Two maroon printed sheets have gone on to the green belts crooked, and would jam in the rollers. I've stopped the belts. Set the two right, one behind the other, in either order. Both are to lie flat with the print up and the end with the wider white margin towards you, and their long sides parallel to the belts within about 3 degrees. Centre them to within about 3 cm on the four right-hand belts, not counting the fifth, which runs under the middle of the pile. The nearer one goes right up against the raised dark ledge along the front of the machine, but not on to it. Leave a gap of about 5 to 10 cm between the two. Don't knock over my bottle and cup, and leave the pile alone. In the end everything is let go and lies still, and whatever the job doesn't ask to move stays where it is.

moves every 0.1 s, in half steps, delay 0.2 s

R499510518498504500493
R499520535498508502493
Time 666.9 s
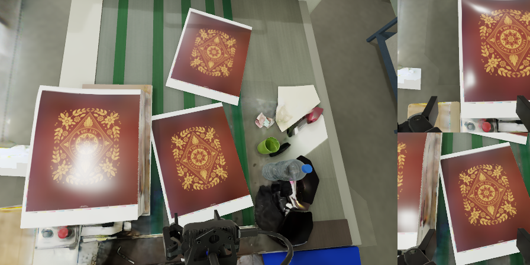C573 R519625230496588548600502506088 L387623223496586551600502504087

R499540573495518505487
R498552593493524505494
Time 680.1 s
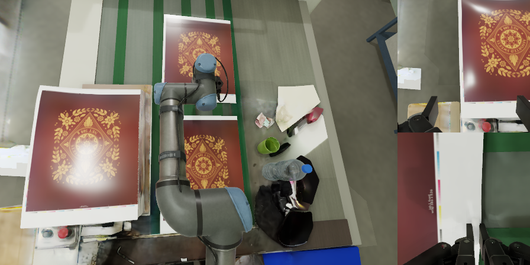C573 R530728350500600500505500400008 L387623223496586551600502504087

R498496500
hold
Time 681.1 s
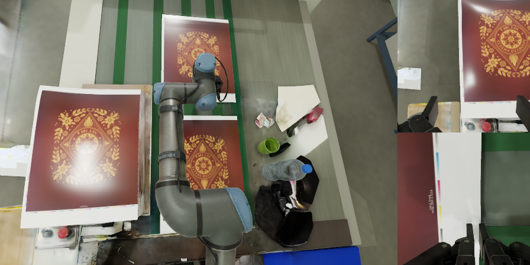C573 R529728350500600500505500400008 L387623223496586551600502504087

hold
hold
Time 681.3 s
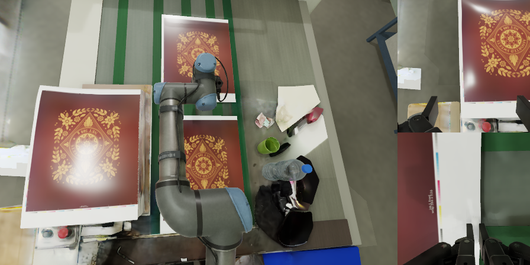C573 R529728350500600500505500400008 L387623223496586551600502504087

hold
R500500500500500500532
R500498500500500500532
R500496500500500500531
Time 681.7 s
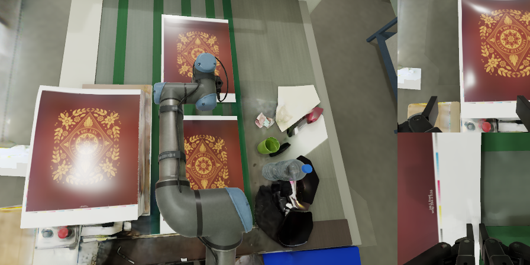C573 R529728350500600500505500400008 L387623223496586551600502504087

R500494500500500500519
R500480500500500500517
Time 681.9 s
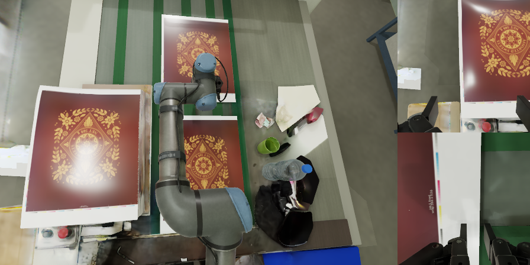C573 R529728350499600500505500400034 L387623223496586551600502504087

R500466498500500500512
R500430488500500500521
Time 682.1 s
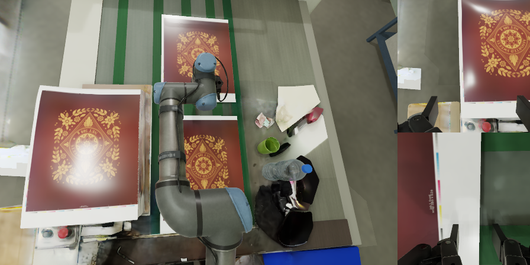C573 R529727350499600500505500400041 L387623223496586551600502504087

R500404476500500500511
R502378449500500500523
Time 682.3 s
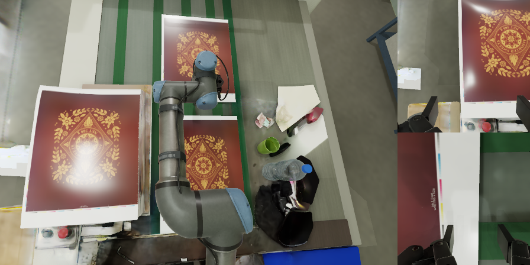C573 R529722349499600500505500400051 L387623223496586551600502504087

R503374429500500498512
R506374404500500498522
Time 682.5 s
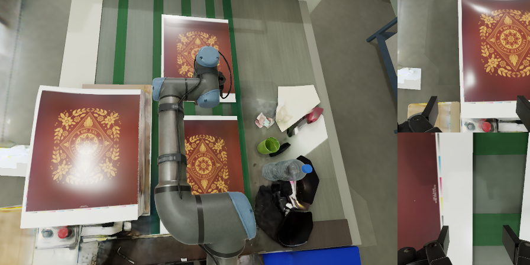C573 R529711346499600500505500400063 L387623223496586551600502504087

R506382396500500500511
R506400394498500500514
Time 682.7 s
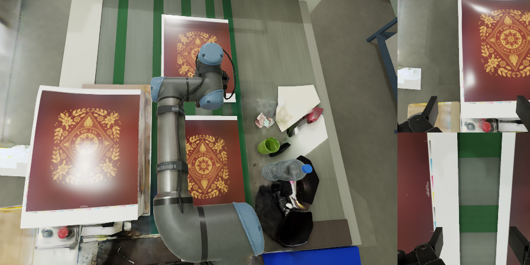C573 R530699338500600500505500400074 L387623223496586551600502504087

R505410400
R507436416
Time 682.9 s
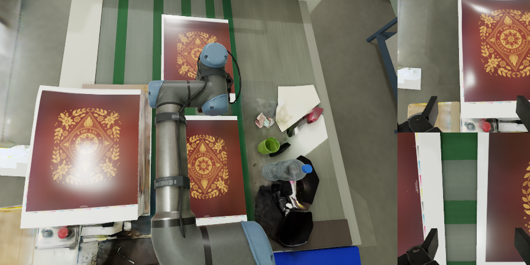C573 R530689329500600500505500400085 L387623223496586551600502504087

R505448426
R502466449
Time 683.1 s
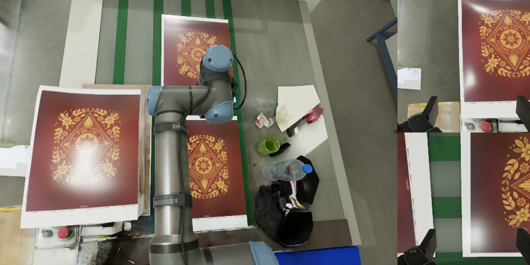C573 R531683320500600500505500400087 L387623223496586551600502504087

R502476461
R501490482
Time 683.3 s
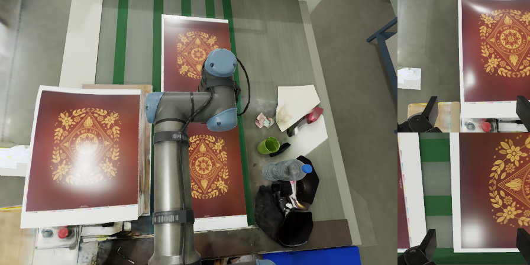C573 R531679315500600500505500400087 L387623223496586551600502504087

R501498492
hold
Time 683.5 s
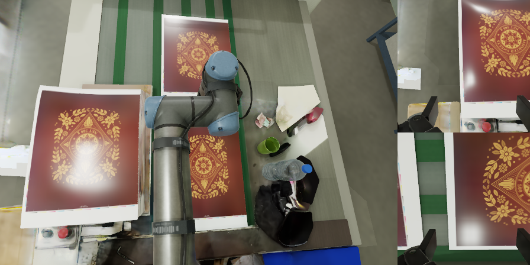C573 R531677313500600500505500400087 L387623223496586551600502504087

R502504498
R502504498
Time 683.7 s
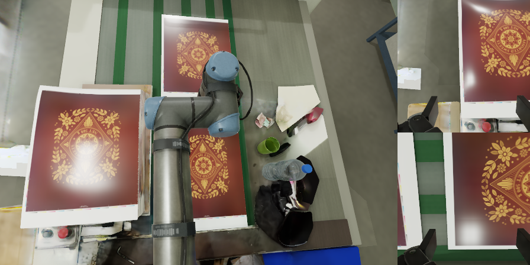C573 R531677313500600500505500400087 L387623223496586551600502504087

R502504498
hold
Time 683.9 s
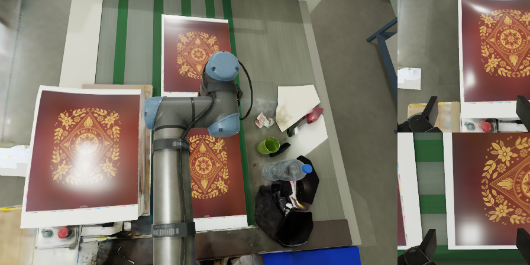C573 R531677313500600500505500400087 L387623223496586551600502504087

hold
hold
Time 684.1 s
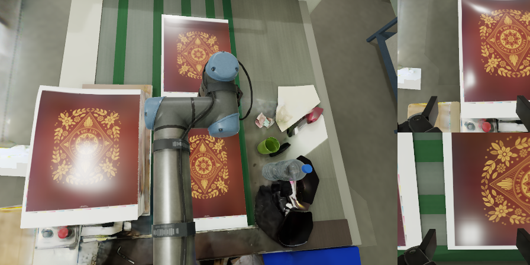C573 R531677313500600500505500400087 L387623223496586551600502504087

hold
hold
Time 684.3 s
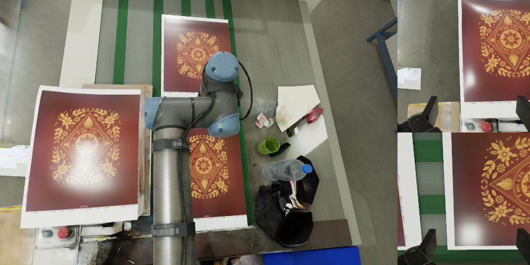C573 R531678313500600500505500400087 L387623223496586551600502504087

hold
hold
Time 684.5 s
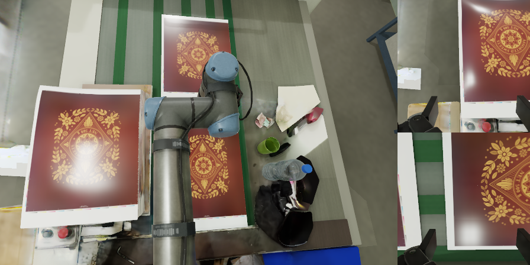C573 R531678313500600500505500400087 L387623223496586551600502504087

hold
hold
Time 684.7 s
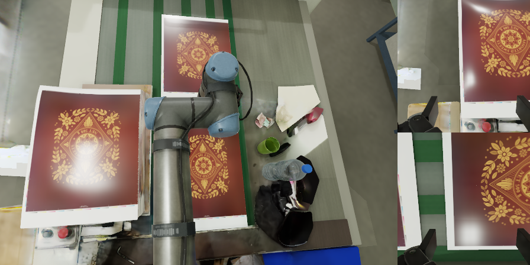C573 R531678313500600500505500400087 L387623223496586551600502504087

done
